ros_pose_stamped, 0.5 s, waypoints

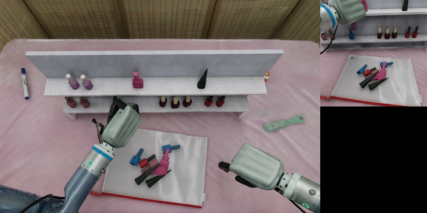R 285 -220 201, -35 38 -86, 56 82 13, 23, tips -27 96 111, -47 121 133, -43 80 86, -55 81 70, -70 83 57. L 464 99 220, 69 27 -68, 53 -82 22, 12, tips 4 96 113, 22 113 137, 25 80 89, 38 82 73, 54 83 61. Camera 222 -27 857, 36 1 -93, 2 -100 0
right_pose: {position: {x: 0.2850, y: -0.2197, z: 0.2011}, orientation: {x: -0.270, y: -0.925, z: -0.137, w: 0.229}}
right_gripper: {position: 0.0228}
right_thumb: {thumb_x: -0.0268, thumb_y: 0.0958, thumb_z: 0.1109}
right_index: {index_x: -0.0471, index_y: 0.1208, index_z: 0.1334}
right_middle: {middle_x: -0.0434, middle_y: 0.0803, middle_z: 0.0857}
right_ring: {ring_x: -0.0551, ring_y: 0.0813, ring_z: 0.0700}
right_little: {little_x: -0.0702, little_y: 0.0827, little_z: 0.0575}
left_pose: {position: {x: 0.4642, y: 0.0989, z: 0.2204}, orientation: {x: -0.865, y: -0.301, z: -0.402, w: 0.013}}
left_gripper: {position: 0.0119}
left_thumb: {thumb_x: 0.0040, thumb_y: 0.0957, thumb_z: 0.1130}
left_index: {index_x: 0.0216, index_y: 0.1127, index_z: 0.1368}
left_middle: {middle_x: 0.0251, middle_y: 0.0805, middle_z: 0.0892}
left_ring: {ring_x: 0.0385, ring_y: 0.0817, ring_z: 0.0726}
left_little: {little_x: 0.0540, little_y: 0.0827, little_z: 0.0614}

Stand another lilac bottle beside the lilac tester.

right_pose: {position: {x: 0.2851, y: -0.2196, z: 0.2012}, orientation: {x: -0.271, y: -0.925, z: -0.137, w: 0.229}}
right_gripper: {position: 0.0295}
right_index: {index_x: -0.0471, index_y: 0.1206, index_z: 0.1333}
left_pose: {position: {x: 0.4942, y: 0.1184, z: 0.2908}, orientation: {x: -0.845, y: -0.191, z: -0.487, w: 0.107}}
left_gripper: {position: 0.0000}
left_thumb: {thumb_x: 0.0041, thumb_y: 0.0956, thumb_z: 0.1132}
